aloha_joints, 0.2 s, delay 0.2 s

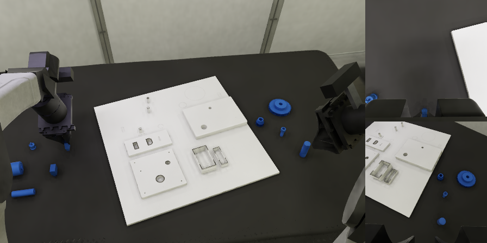R joints -39 87 67 -56 -43 -68, 284 -374 125, 57 41 -71, 57 -82 -1, 32. L joints -6 121 95 -42 -1 -3, 451 204 41, 38 -2 -93, -5 -100 0, 7. Camera -121 -5 711, 66 -10 -75, -16 -99 -1
[-0.104, 2.113, 1.656, -0.729, -0.017, -0.049, 0.09, -0.686, 1.515, 1.173, -0.976, -0.745, -1.194, 0.43]

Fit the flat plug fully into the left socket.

[-0.408, 2.120, 1.796, -0.848, -0.210, -0.511, 0.00, -0.686, 1.515, 1.173, -0.976, -0.745, -1.194, 0.42]
